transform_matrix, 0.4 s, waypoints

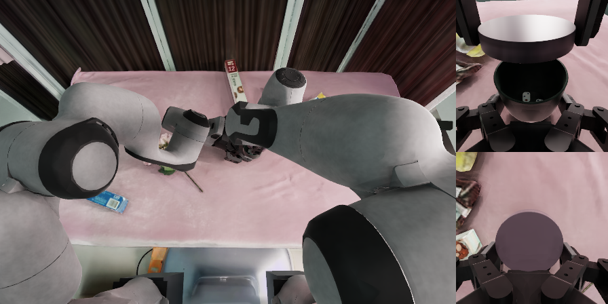R 492 -131 109, 3 16 -99, -98 18 0, 80. L 492 -116 29, -14 -84 -53, -99 17 0, 68. Camera 119 -53 857, 40 2 -91, -2 -100 -3
right matrix: -0.175 -0.984 0.031 0.492 -0.971 0.177 0.163 -0.131 -0.165 -0.002 -0.986 0.109; gripper: 0.080
left matrix: -0.092 -0.985 -0.143 0.492 -0.519 0.170 -0.838 -0.116 0.850 -0.003 -0.527 0.029; gripper: 0.068

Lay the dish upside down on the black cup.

right matrix: -0.166 -0.986 0.030 0.491 -0.964 0.168 0.206 -0.127 -0.208 0.005 -0.978 0.090; gripper: 0.039
left matrix: -0.091 -0.985 -0.146 0.492 -0.521 0.172 -0.836 -0.114 0.849 0.000 -0.529 0.026; gripper: 0.028
